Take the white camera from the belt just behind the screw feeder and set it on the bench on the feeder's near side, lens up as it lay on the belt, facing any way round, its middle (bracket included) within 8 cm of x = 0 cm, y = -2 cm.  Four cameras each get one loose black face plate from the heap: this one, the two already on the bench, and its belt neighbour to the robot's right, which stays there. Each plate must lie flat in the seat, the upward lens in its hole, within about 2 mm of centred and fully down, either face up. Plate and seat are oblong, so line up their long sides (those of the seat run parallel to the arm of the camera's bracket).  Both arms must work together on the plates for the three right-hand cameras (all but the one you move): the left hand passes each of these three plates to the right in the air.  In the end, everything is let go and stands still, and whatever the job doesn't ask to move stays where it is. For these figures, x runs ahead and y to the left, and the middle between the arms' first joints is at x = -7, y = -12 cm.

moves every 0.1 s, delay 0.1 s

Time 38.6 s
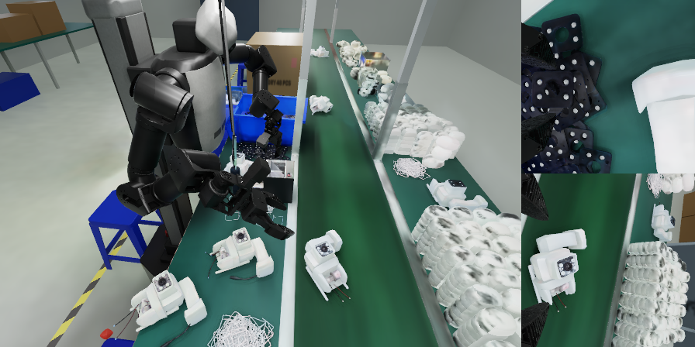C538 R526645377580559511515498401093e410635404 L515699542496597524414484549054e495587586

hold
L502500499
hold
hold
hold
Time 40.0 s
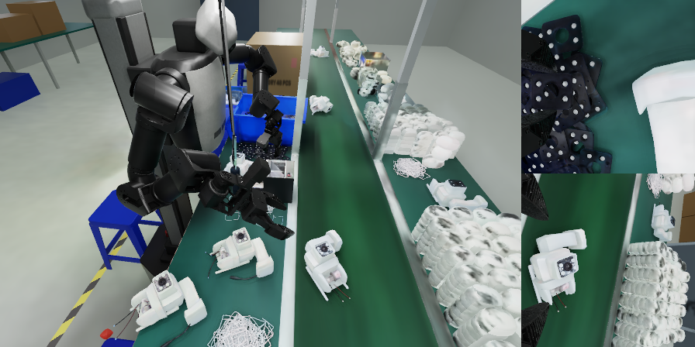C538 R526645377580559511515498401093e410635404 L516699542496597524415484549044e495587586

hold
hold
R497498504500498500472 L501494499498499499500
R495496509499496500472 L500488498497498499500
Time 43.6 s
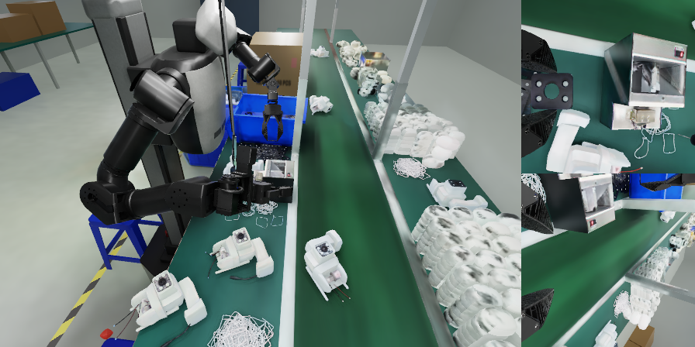C538 R520640413559545567580476446065e398623385 L516663520499587451400502504044e460568604

R499500512500492496500 L501491490492495502500
R499500512500492496500 L500492490492495503500
R500499508500495498500 L501495494496497502500e500495500
R500500508501495498500 L501495494496497501500e501495500
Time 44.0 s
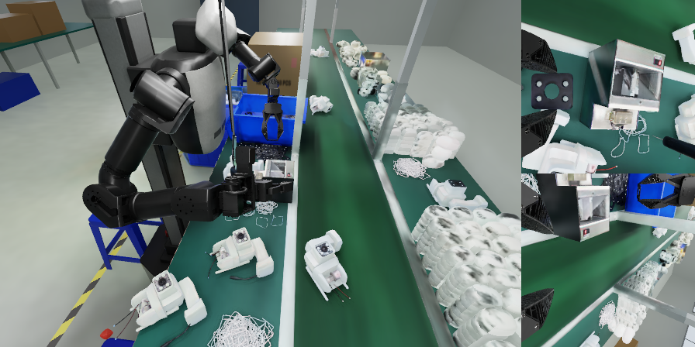C538 R519639417554542573584471454065e400624384 L516659515500581442400498498044e459568605

R500499511501493496500 L499493490493497502500
R500500513501492495500 L499493490493496503500
R500499514501492495500 L500493490493495503500
R500500508500496497500 L499496494495498502500
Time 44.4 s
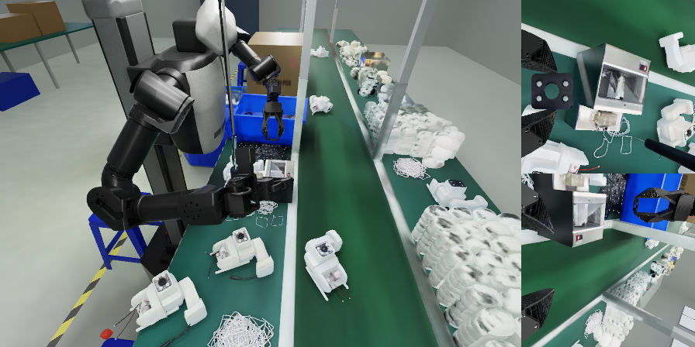C538 R519639422549538578586466463065e403625383 L516656511501575434400495493044e459567605

R500500508500496497500 L500497494496498503500
R499500511501493496500 L499495490494496504500
R499500513501492495500 L499493487492496503500
R500499513501493495500 L500493488492497503500
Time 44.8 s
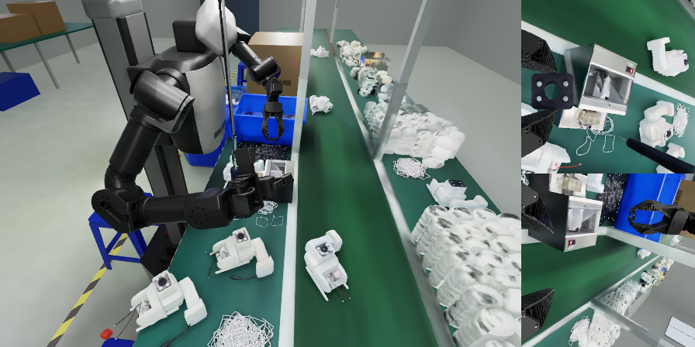C538 R519639426544535583587461470065e405626383 L516653507501569428401491489044e459567605

R500500508501496497500 L499497494495498503500
R501500508501495497500 L499498493495498503500
R500499512501493495500 L498495489493497504500
R500499514502493494500 L498494488493497504500
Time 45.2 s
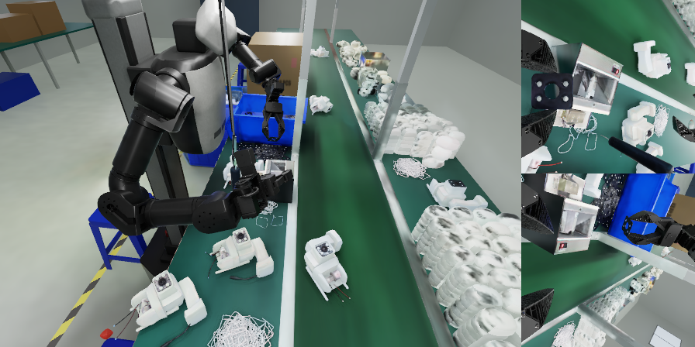C538 R518639430539532586587456477065e409627383 L516651503502562422402486487044e459568605

R500499513502493495500 L499495488493497504500
R500499508501496497500 L499498492495498503500
R501499509501496497500 L498498492495498504500
R500500512502494495500 L498495489493497504500
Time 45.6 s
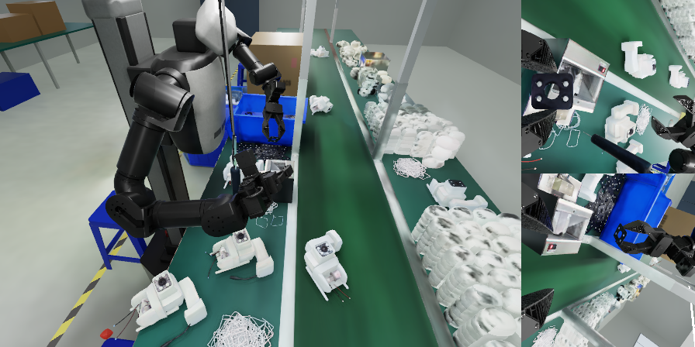C538 R518638435534528590586451483065e413629383 L516648499502555416403480485044e461568604

R500499514502493494500 L498495487492497504500
R500499514502493495500 L498496487492498505500
R500499509502496497500 L498499492496499504500
R501499509502496496500 L498499492496499504500
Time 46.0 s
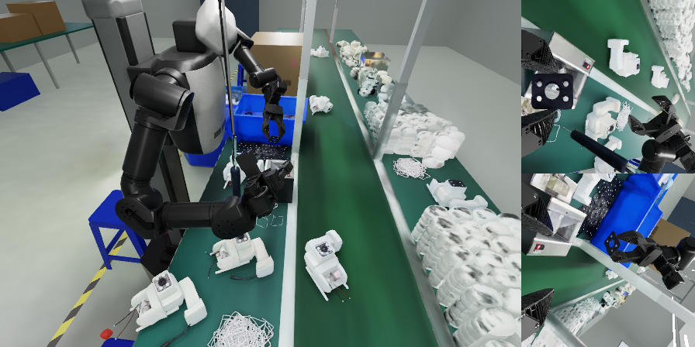C538 R518638440527523593583445489065e418631384 L516645494503546411405474483044e463570604

R500499513502494494500 L499496489493498504500
R500499515503493494500 L499495487492498505500
R500499515503493494500 L498496487492498505500
R501499509502496497500 L498499492495499503500
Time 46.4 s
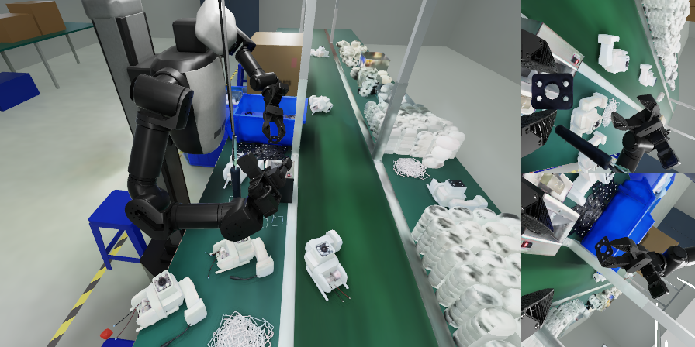C538 R517638445521518596579439495065e423633385 L517643489503537407407467484044e466571603

R501499509502496497500 L497500492496499504500
R500499512503495495500 L499496488493498505500
R501499515503494494500 L498496486492499505500
R501499515503494494500 L498498487493499505500
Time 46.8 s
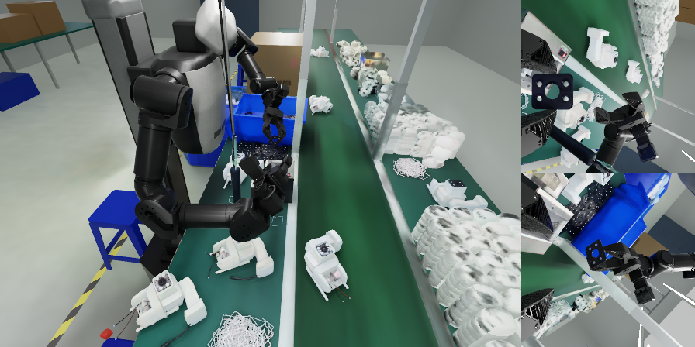C538 R517638449515514598575434498065e427634387 L517641485503528404409461485044e469573602

R501498509502496496500 L498499492495499504500
R500499508502497497500e510499496 L498500493496499503500
R500499510503496496500e512499495 L498499491495499504500
R500501511502495496500 L498498489494500504500
